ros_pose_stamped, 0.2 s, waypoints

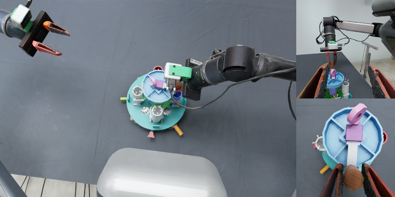R 410 -39 284, 3 50 -86, 100 -3 2, 21. L 441 266 423, -31 -94 13, -95 31 1, 46. Camera 159 23 1027, 26 3 -96, 10 -99 0
right_pose: {position: {x: 0.4097, y: -0.0386, z: 0.2842}, orientation: {x: -0.693, y: -0.673, z: -0.192, w: 0.175}}
right_gripper: {position: 0.0207}
left_pose: {position: {x: 0.4408, y: 0.2658, z: 0.4227}, orientation: {x: 0.389, y: -0.532, z: 0.438, w: 0.612}}
left_gripper: {position: 0.0455}

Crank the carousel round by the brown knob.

right_pose: {position: {x: 0.3894, y: -0.0305, z: 0.2832}, orientation: {x: -0.686, y: -0.678, z: -0.187, w: 0.183}}
right_gripper: {position: 0.0105}
left_pose: {position: {x: 0.4408, y: 0.2656, z: 0.4227}, orientation: {x: 0.389, y: -0.532, z: 0.438, w: 0.611}}
left_gripper: {position: 0.0465}
